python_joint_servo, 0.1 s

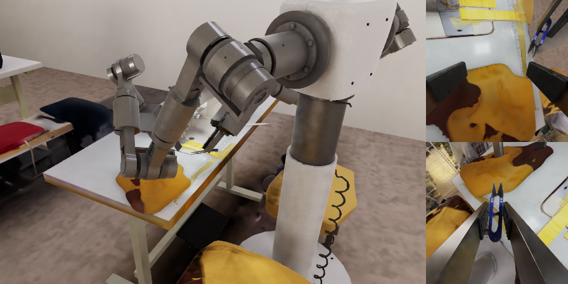R joints 139 -96 -146 -89 51 72 7, 318 167 75, 12 72 -68, 90 -37 -23, 21. L joints -117 -81 114 -109 -57 121 28, 416 268 84, -21 -42 -88, -95 -11 28, 94. Camera -407 830 655, 63 -60 -49, -69 -73 1
right.servo_j([2.431, -1.677, -2.540, -1.552, 0.883, 1.258, 0.126])
right.gripper.move(0.021)
left.servo_j([-2.041, -1.410, 1.985, -1.899, -0.987, 2.109, 0.489])
left.gripper.move(0.094)

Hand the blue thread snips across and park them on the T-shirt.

right.gripper.move(0.000)
left.servo_j([-2.031, -1.387, 2.014, -1.898, -1.152, 2.064, 0.656])
